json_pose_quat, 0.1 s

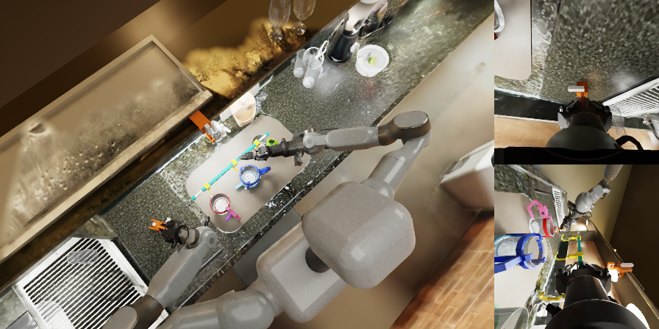R 423 -60 210, 44 90 1, 0 -1 100, 12. L 429 366 66, 61 42 -67, -57 82 0, 10. Camera 132 133 1272, 23 -18 -96, -62 -79 0
{"right": {"position": [0.423, -0.060, 0.210], "rotation": [0.157, 0.159, 0.685, 0.694], "gripper": 0.012}, "left": {"position": [0.429, 0.366, 0.066], "rotation": [0.389, -0.270, 0.872, 0.123], "gripper": 0.010}}

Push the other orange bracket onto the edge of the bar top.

{"right": {"rotation": [0.157, 0.159, 0.684, 0.694], "gripper": 0.000}, "left": {"position": [0.421, 0.366, 0.091], "rotation": [0.387, -0.287, 0.872, 0.088], "gripper": 0.000}}
